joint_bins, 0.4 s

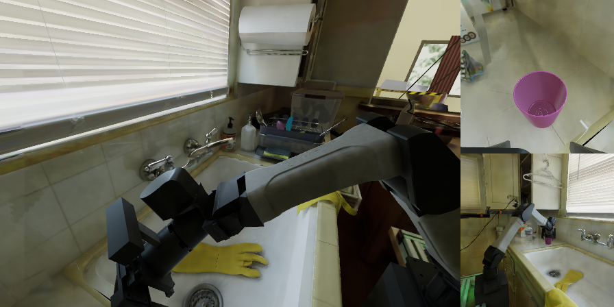R joints 24 134 103 -5 -30 -18, 524 312 239, 44 75 -50, 85 -52 -4, 74. Camera 324 385 600, 37 -82 -43, -90 -43 5

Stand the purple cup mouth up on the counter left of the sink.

126 122 124 125 126 127 254
